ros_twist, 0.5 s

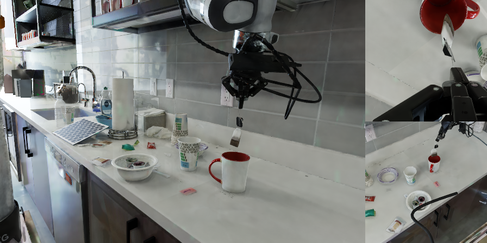R 622 23 277, 28 29 -92, -73 68 -2, 1. Camera 29 -424 366, 63 75 -20, 77 -63 3

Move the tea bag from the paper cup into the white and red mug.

twist: {linear: {x: 0.000, y: 0.000, z: -0.116}, angular: {x: 0.01, y: 0.01, z: -0.01}}
gripper: {position: 0.001}
